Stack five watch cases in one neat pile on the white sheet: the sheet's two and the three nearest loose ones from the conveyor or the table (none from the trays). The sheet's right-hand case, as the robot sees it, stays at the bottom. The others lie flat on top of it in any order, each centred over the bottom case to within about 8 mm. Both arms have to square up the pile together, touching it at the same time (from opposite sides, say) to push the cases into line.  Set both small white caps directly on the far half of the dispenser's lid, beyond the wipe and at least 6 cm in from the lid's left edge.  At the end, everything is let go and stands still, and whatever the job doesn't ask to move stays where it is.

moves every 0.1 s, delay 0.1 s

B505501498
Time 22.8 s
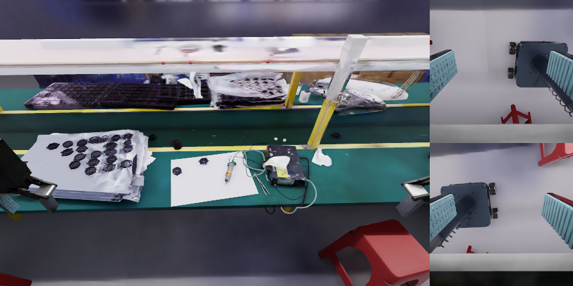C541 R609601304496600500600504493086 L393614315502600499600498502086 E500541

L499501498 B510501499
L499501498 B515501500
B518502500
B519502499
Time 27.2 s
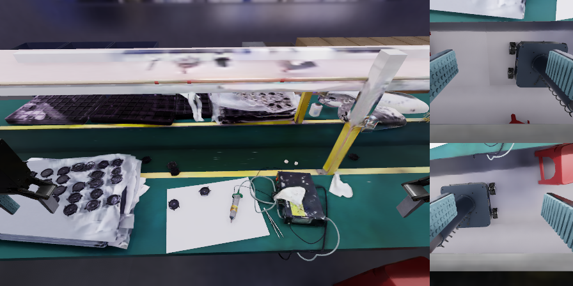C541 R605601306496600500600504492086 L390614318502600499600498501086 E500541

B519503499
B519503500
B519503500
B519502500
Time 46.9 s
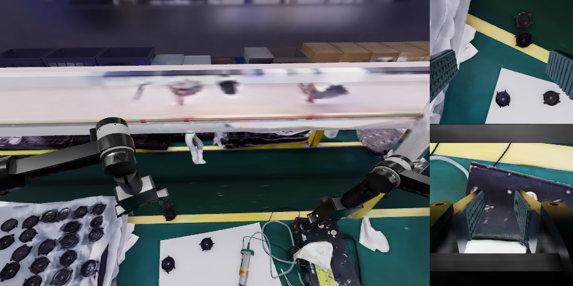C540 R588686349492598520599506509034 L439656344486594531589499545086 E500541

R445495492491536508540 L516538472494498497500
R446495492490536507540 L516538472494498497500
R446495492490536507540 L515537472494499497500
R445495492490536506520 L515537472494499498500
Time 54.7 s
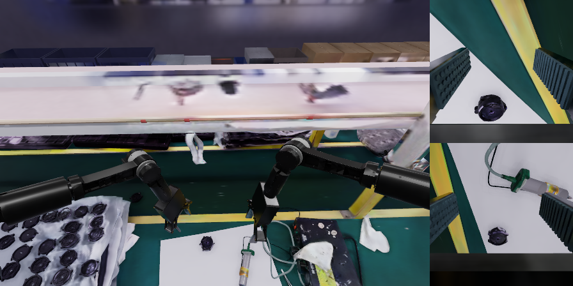C540 R528681339483598495505496400083 L463695356515598512541482590065 E500541

L475497518493461492500
L475498518493462491500
L474500518492461491500
L478503515493469493500
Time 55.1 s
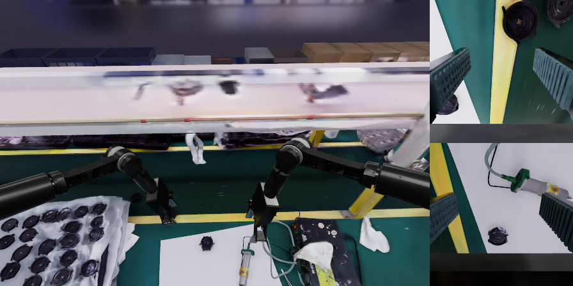C540 R528681339483598495505496400083 L453694363521597512480492598065 E500541

L482506513495478495500
L491509507497489497500
L498510501
L499506500
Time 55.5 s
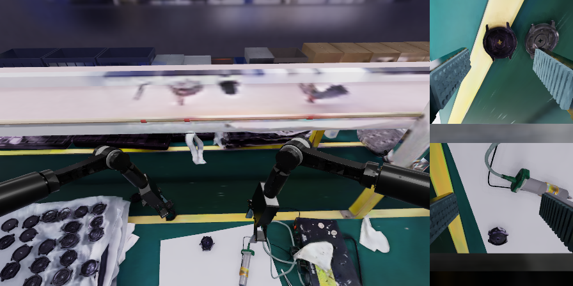C540 R528681339483598495505496400083 L446696369523596513454499589065 E500541

hold
hold
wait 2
L503508501
L505518501
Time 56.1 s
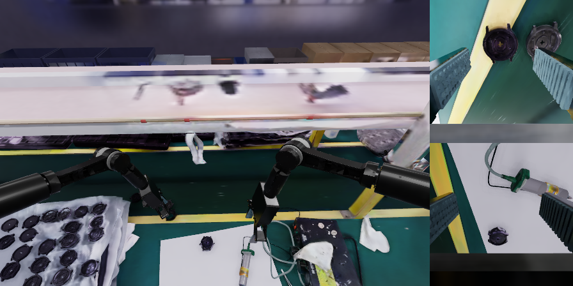C540 R528681339483598495505496400083 L446698369523596513454499589065 E500541

L504518500
L502514500500500501500
L501510500
L501507500
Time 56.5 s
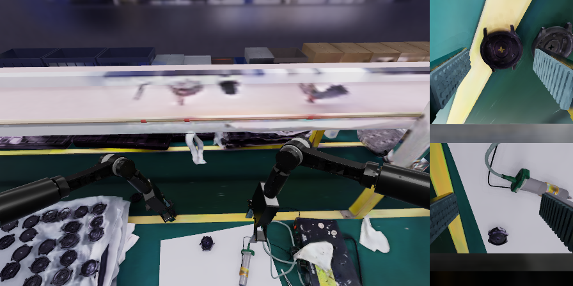C540 R528681339483598495505496400083 L448704370523596513454499589065 E500541

L500505500
L500503500
hold
hold
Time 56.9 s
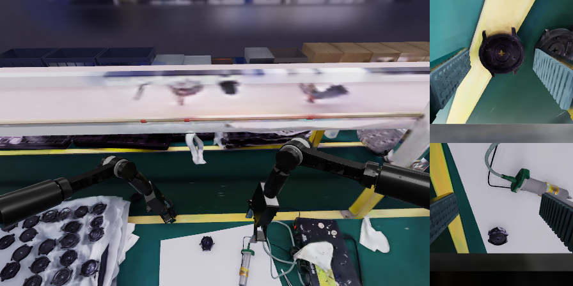C540 R528681339483598495505496400083 L448706370523597513454499589065 E500541

hold
hold
L500500500500500500464
L500500500500500500464
L500500500500500500473
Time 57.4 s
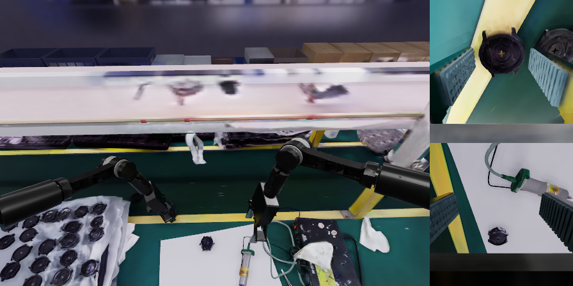C540 R528681339483598495505496400083 L448707370523597513454499589050 E500541

L500500500500500500487
L500500500500500500487
L500500500500500500487
L502490498
L505480496
L520481485499492501490
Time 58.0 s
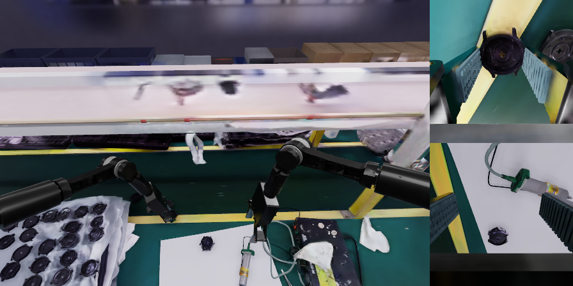C540 R528681339483598495505496400083 L449705368523597512454500589043 E500541

L534483478499484501490
L544486471499477501490
L550487467499471502490
L553488465500471502490
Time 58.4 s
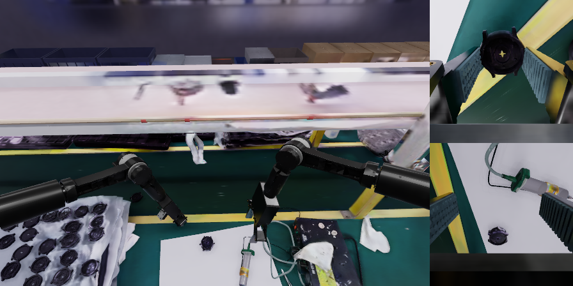C540 R528681339483598495505496400083 L463698358517597516428501569043 E500541

L553488465501470501490
L544491471502471500490
L534494478502471499490
L524499484502476499490
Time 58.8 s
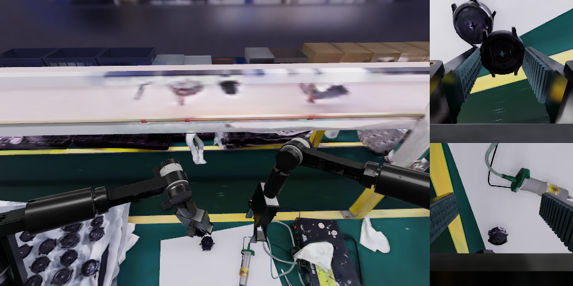C540 R528681339483598495505496400083 L483693345507597523404500528043 E500541

L516503490502482500490
L509506495501492500490
L504507498
L500504500
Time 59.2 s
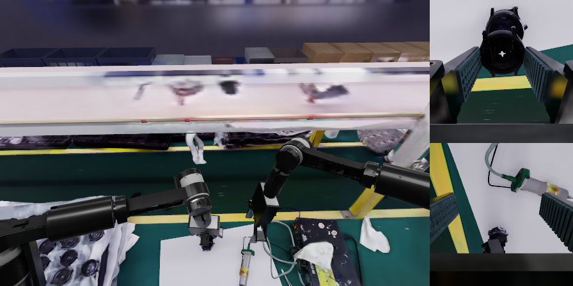C540 R528681339483598495505496400083 L489695342502596526400501507043 E500541

hold
hold
hold
L500503496
L499505491
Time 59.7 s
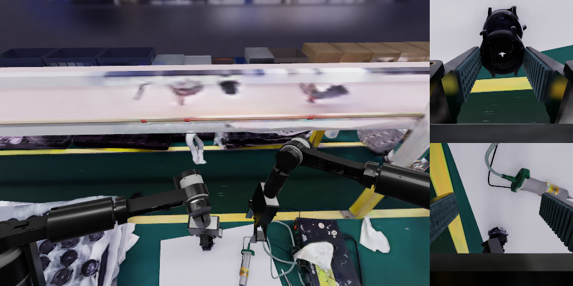C540 R528681339483598495505496400083 L489696342502596526400500507043 E500541

L499507492
L499507496
L500506498
L500504499
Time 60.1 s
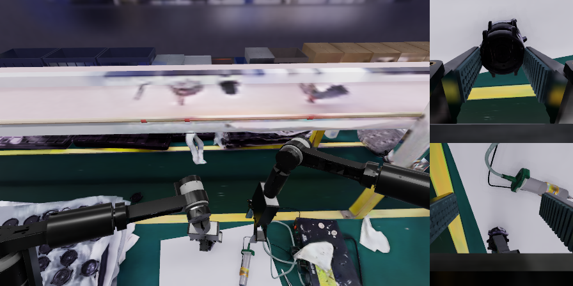C540 R528681339483598495505496400083 L489698339502596526400501507043 E500541

L499503500
hold
L500501500500499500521
L500501500500499500521
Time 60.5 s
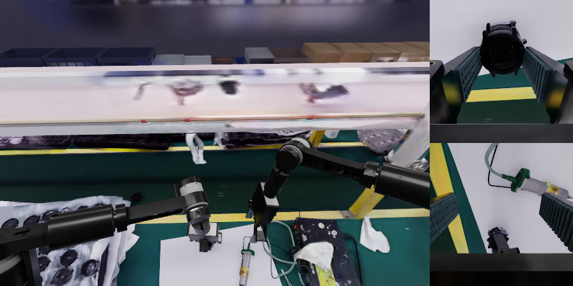C540 R528681339483598495505496400083 L489700339502596526400500506044 E500541

L500500500500500500518
L500500500500500500506
hold
hold
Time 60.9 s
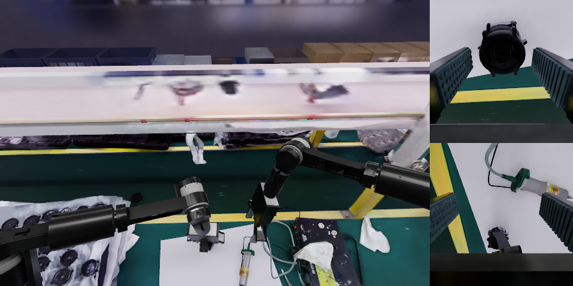C540 R528681339483598495505496400083 L489700339502596526400500506062 E500541

L497491503
L494482506
L480485518499508500500
L467491530499516500500
L458496537499522500505
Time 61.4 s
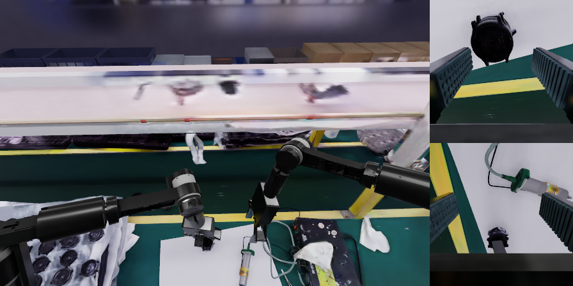C540 R528681339483598495505496400083 L483695343505597524401501516062 E500541

L453500541499528501505
L454501541499530500505
L454500541500529499500
L453500542501522498500
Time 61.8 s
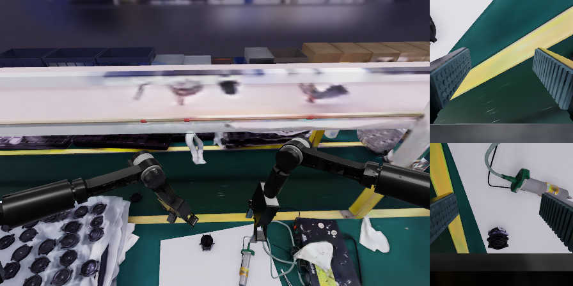C540 R528681339483598495505496400083 L465695360514597519419500559065 E500541

L455501540501517498500
L459502536500507499500
L463504532
L475507523
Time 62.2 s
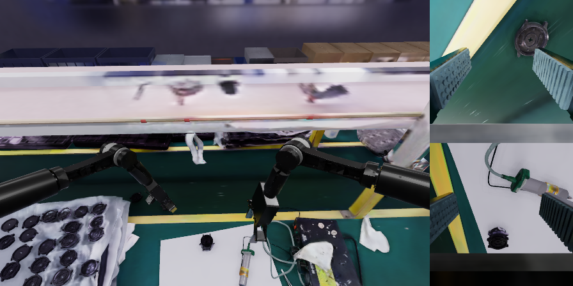C540 R528681339483598495505496400083 L445696376519597517433501574065 E500541

L485508515
L493509507
L499510501
L499506500
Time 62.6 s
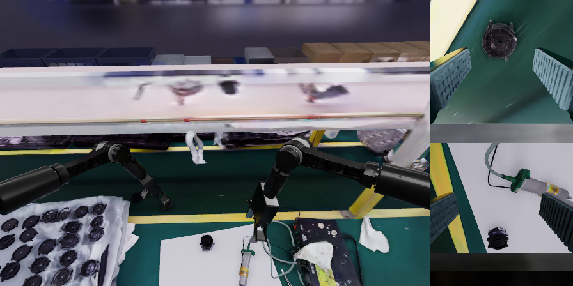C540 R528681339483598495505496400083 L439698383519597518432500573065 E500541

hold
hold
hold
L503509500
L504518501
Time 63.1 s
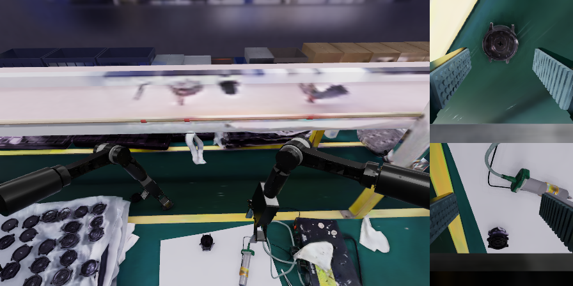C540 R528681339483598495505496400083 L440700383519597518432500573065 E500541

L504517500
L502514500501500500500
L501510500
L501507499
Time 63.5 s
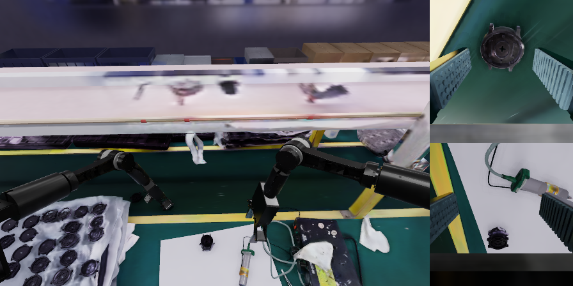C540 R528681339483598495505496400083 L441707384520596518432500573065 E500541

L500505500
L500503500
hold
hold
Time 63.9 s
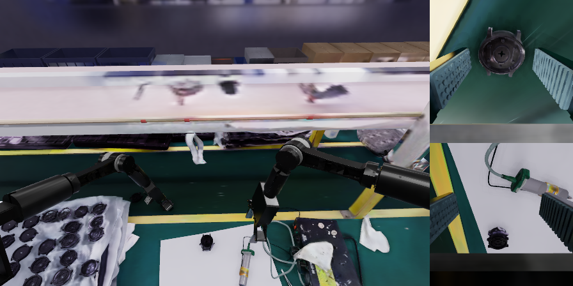C540 R528681339483598495505496400083 L441709384519596519432499573065 E500541

hold
hold
L500500500500500500464
L500500500500500500464
L500500500500500500473
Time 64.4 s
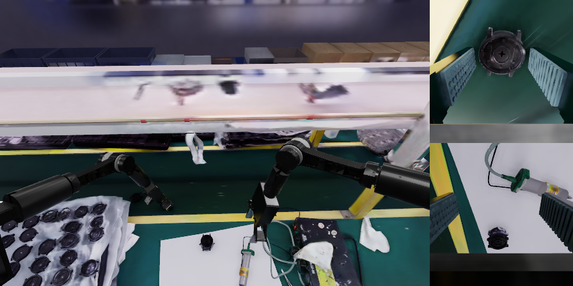C540 R528681339483598495505496400083 L441709384519596519432499573050 E500541

L500500500500500500487
L500500500500500500487
L500500500500500500487
L503490498
L505480496
L518480483499494501490
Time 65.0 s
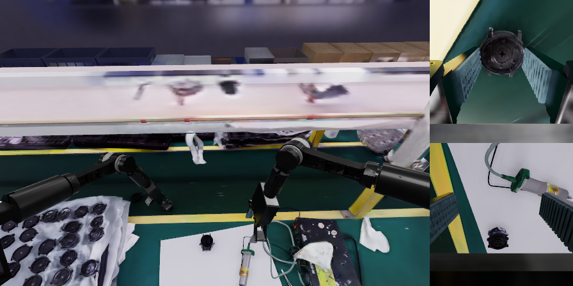C540 R528681339483598495505496400083 L442707382520596518432500573044 E500541

L529481474499488501490
L538483466499484501490
L545485460498479501490
L547486459499478502490
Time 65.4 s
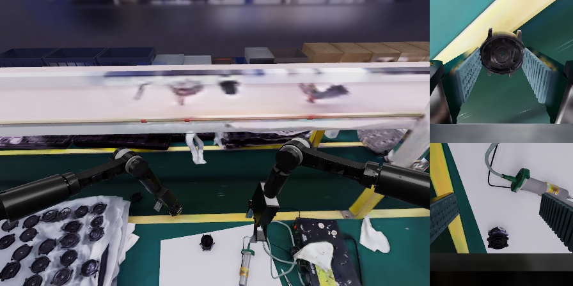C540 R528681339483598495505496400083 L455699370514597519416501555044 E500541

L548486459500478501490
L548485458501478501490
L547485459501477501490
L540489467501478500490
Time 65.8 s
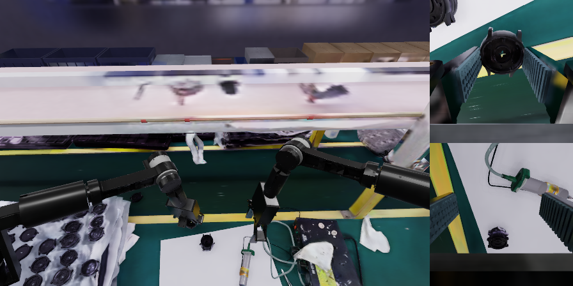C540 R528681339483598495505496400083 L475693353505597523402500520044 E500541

L533493473502478500490
L522498481502482500490
L514503488502487500490
L507506494501493500490
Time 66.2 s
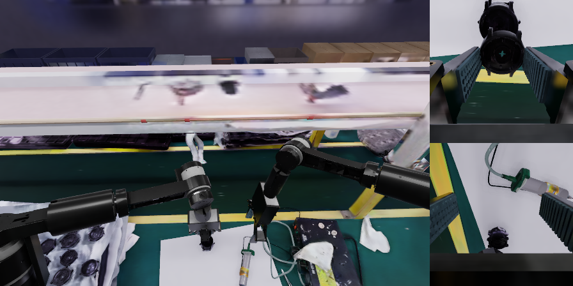C540 R528681339483598495505496400083 L487690343498597526401500489044 E500541

L502507498
L501504499
hold
hold
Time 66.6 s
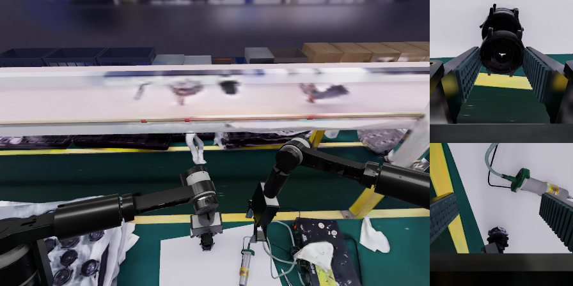C540 R528681339483598495505496400083 L488693342496596526401500485044 E500541

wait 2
L500503495
L501507490
L500507493
L500507497
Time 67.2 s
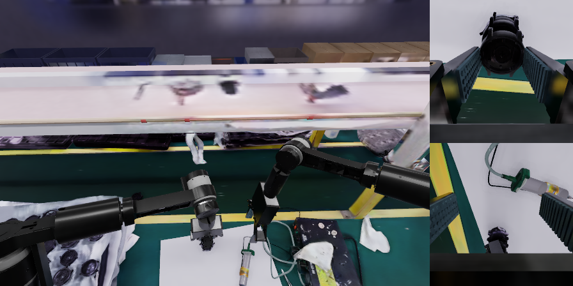C540 R528681339483598495505496400083 L488694339496596526401500485044 E500541

L500505499
L500503499
L500502500500501500521
L500501500500501500521
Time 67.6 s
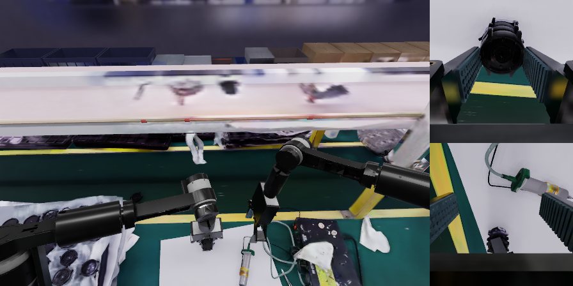C540 R528681339483598495505496400083 L488696339497596526401500486044 E500541

L500500500500500500518
L500500500500500500505
hold
hold
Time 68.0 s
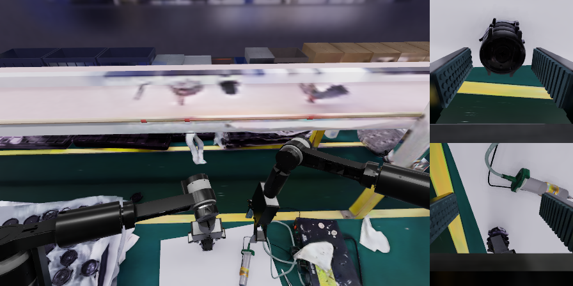C540 R528681339483598495505496400083 L488697339497596526401500486062 E500541

L498491503
L495482507
L484487523500510501500
L474495538501521502500
L469501545503530503513
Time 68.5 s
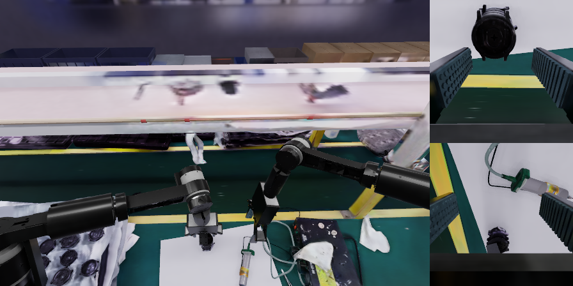C540 R528681339483598495505496400083 L484693344499597526400499499062 E500541

L466505547504539505513
L466506547504540507511
L465506548504539508500
L467505546504540509500
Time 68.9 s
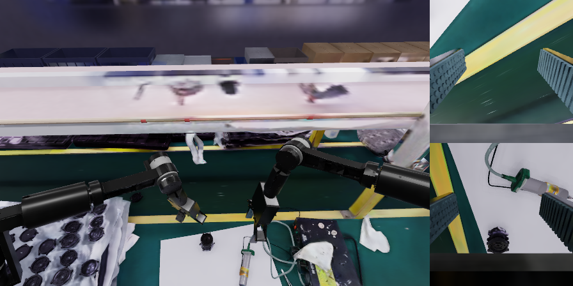C540 R528681339483598495505496400083 L471695364507595530418488556073 E500541

L467505546505540510500
L466506547504539511500
L466506547504538512500
L463505544504538512500
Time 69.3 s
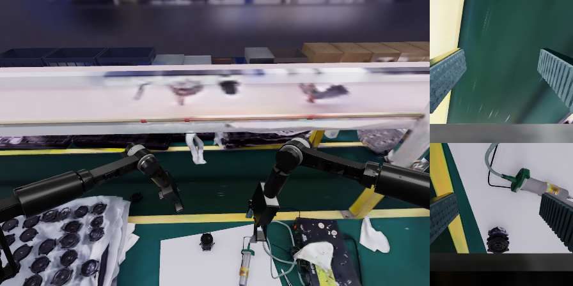C540 R528681339483598495505496400083 L455697385510595531471473592073 E500541

L461505538503537513500
L478502522501520507500
L469501511501522508500
L453502509501537514500
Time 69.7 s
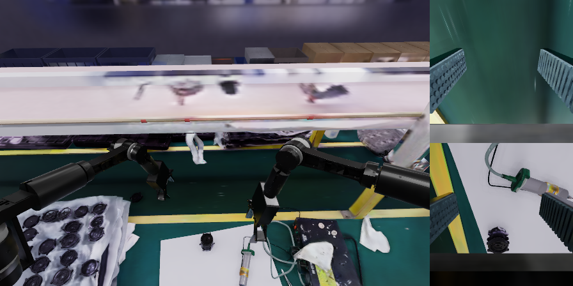C540 R528681339483598495505496400083 L443699398510595529522469593073 E500541

L442502501500538516500
L444500492499539515500
L447500490498540515500
L453500490497540516500
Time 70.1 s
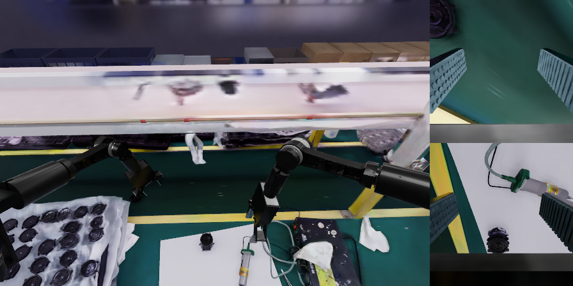C540 R528681339483598495505496400083 L419700397504597525577481560073 E500541

L464501493496531513500
L475502495496523510500
L485504497498512505500
L492505499
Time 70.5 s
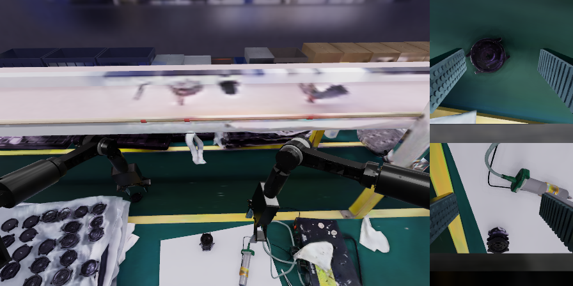C540 R528681339483598495505496400083 L406700394496598520598499521073 E500541

L496503499
hold
hold
hold
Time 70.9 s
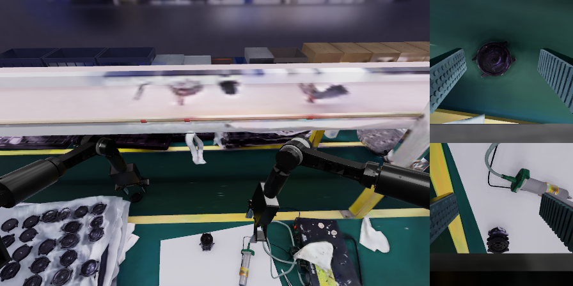C540 R528681339483598495505496400083 L404700395496598521598500521073 E500541

hold
L496509499
L491517497501499501500
L494517497
L497514499501500500500
L499510500
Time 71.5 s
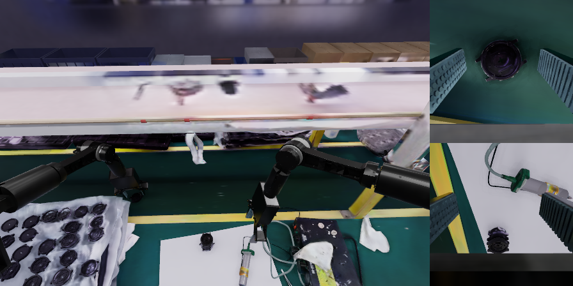C540 R528681339483598495505496400083 L402706394495597522598500521073 E500541

L500507499
L500505499
L500504500
hold
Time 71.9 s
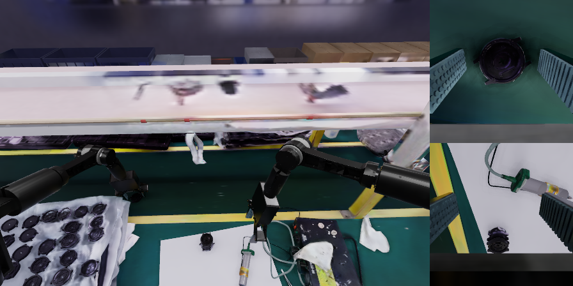C540 R528681339483598495505496400083 L401709394495597522598500521073 E500541

hold
hold
hold
L500500500500500500473
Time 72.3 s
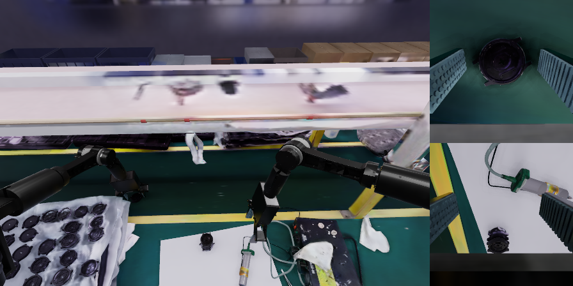C540 R528681339483598495505496400083 L401710394495597522598500521073 E500541

L500499500500500500473
L500499500500500500480
L499500500500500500488
L501500500500500500488
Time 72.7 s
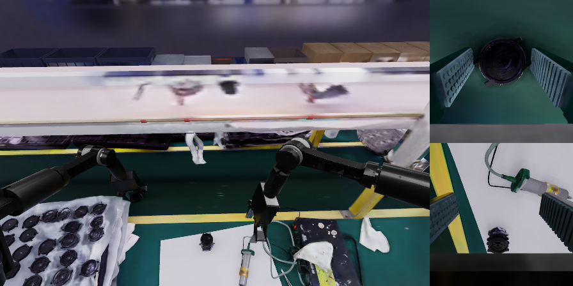C540 R528681339483598495505496400083 L401710394495597522598500521059 E500541

L500500500500500500488
L503490499
L508480498
L525483493
L540485491
L555489488504499498490
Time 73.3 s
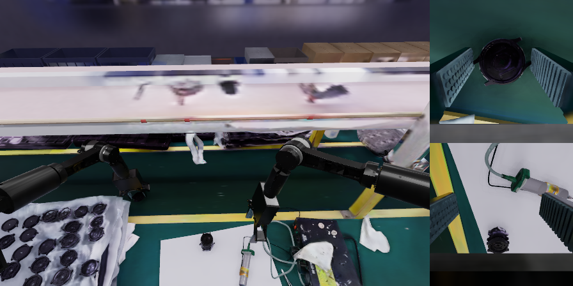C540 R528681339483598495505496400083 L409704391495598522597500522059 E500541

L565492486508497496490
L569493484510496494490
L566493484511493493490
L563490474509493494490
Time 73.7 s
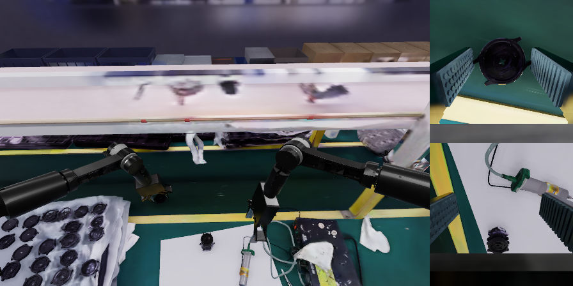C540 R528681339483598495505496400083 L437700386500594534595489530059 E500541

L559488466507493495490
L552488458504492495490
L546487452502493497490
L547486448500492498490
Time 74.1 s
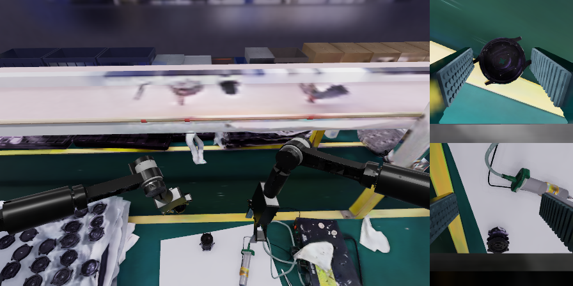C540 R528681339483598495505496400083 L460695370503591542589478541059 E500541

L546487449497491499490
L546487449494491501490
L546486449492491502490
L538490459490491503490
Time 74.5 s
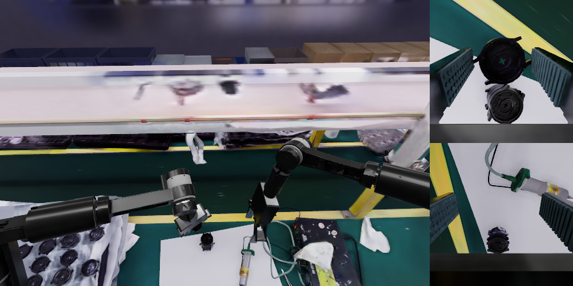C540 R528681339483598495505496400083 L480690347497593536581481555059 E500541

L531493467488490504490
L520498478489491505490
L513503486490493505490
L509505491495497503490
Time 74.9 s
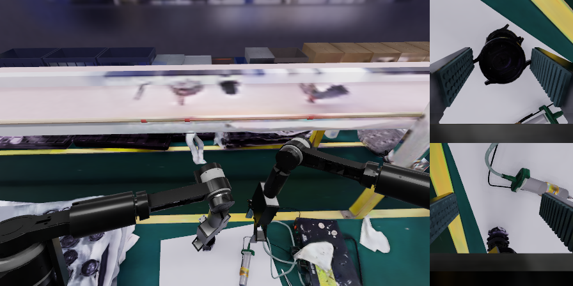C540 R528681339483598495505496400083 L490689335487597519573497568059 E500541

L502507498
L502504499
hold
hold
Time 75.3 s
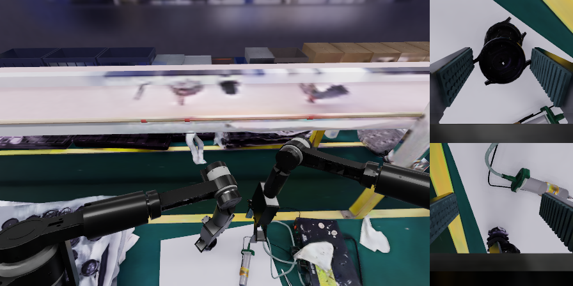C540 R528681339483598495505496400083 L491690335485597516572500569059 E500541

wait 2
L496501505
L491503510
L491505510
L493506508
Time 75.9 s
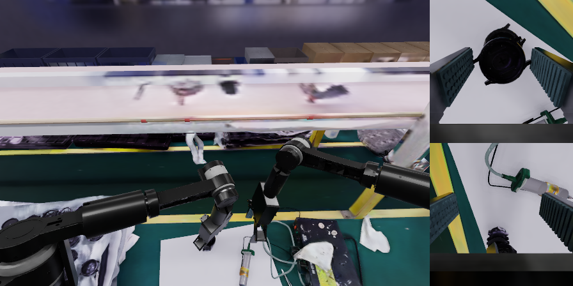C540 R528681339483598495505496400083 L489691337485597517573500569059 E500541

L497505504500499499490
L499505501
L499504500
L500503500
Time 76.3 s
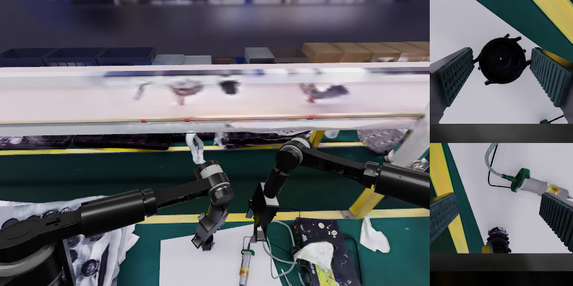C540 R528681339483598495505496400083 L488693339485598516572499570059 E500541

L500502500500500500514
L500501500500500500514
L500500500500500500512
L500500500500500500505
